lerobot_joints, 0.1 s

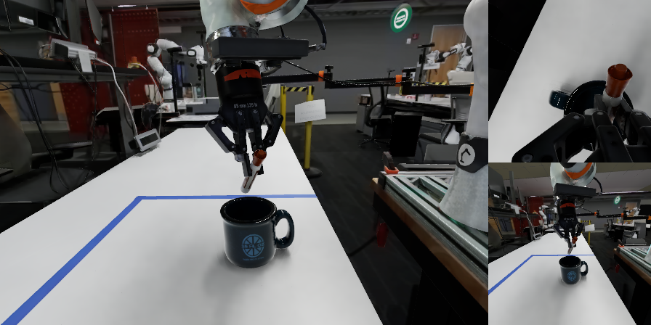R joints -9 -1 7 -146 24 133 42, 402 40 176, -16 31 -94, 89 46 0, 17. Camera 368 443 311, 11 -95 -29, -99 -11 -4
{"j1.pos": -9.2, "j2.pos": -0.8, "j3.pos": 6.8, "j4.pos": -146.3, "j5.pos": 23.9, "j6.pos": 133.4, "j7.pos": 41.6, "grip.pos": 19}

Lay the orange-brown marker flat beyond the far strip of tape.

{"j1.pos": -9.1, "j2.pos": -0.4, "j3.pos": 6.9, "j4.pos": -145.8, "j5.pos": 23.9, "j6.pos": 133.5, "j7.pos": 41.7, "grip.pos": 0}
